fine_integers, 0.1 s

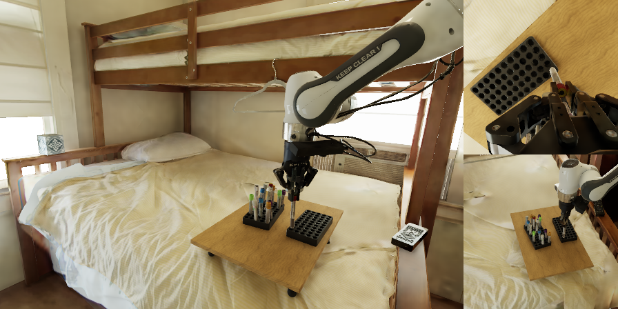R 554 -21 342, -1 -2 -100, 49 87 -2, 16. Camera 194 599 617, 69 -69 -22, -70 -71 3
55427,-2098,34198,-7884,-30391,272,1553

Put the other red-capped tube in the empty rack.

55131,-2078,34094,-7632,-30477,77,0
